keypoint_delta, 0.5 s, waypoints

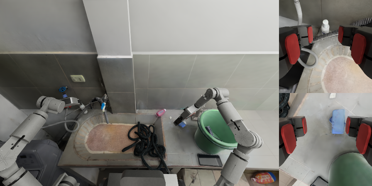R 362 966 606, -13 97 20, 84 0 54, 106. L -586 826 684, -16 78 60, 97 0 25, 76. Camera 1109, -1 71 70, 100 2 0

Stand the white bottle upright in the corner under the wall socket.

R500500500504500503497499498 L500499500509501502492501498
